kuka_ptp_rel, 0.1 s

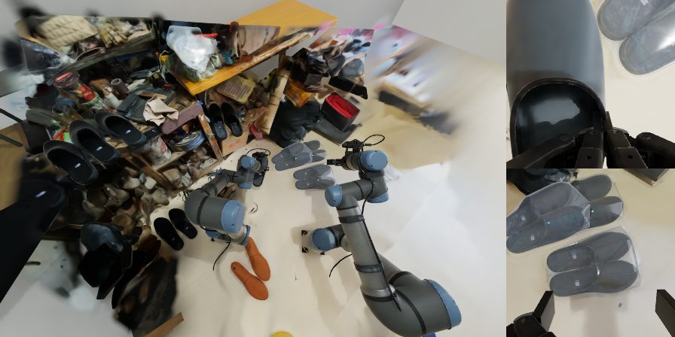R joints -71 -53 -113 -77 83 15, 371 -354 422, 47 2 -88, 3 -100 -1, 88. L joints -96 -93 -133 -23 76 -6, 455 54 114, 32 -28 -90, -12 -96 26, 2. Camera -111 0 1218, 46 11 -88, 11 -99 -6

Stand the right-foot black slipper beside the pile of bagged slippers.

L: PTP_REL {A1 -0.14, A2 -1.98, A3 -0.81, A4 2.89, A5 0.07, A6 -0.20}
L: GRIP(0.0)
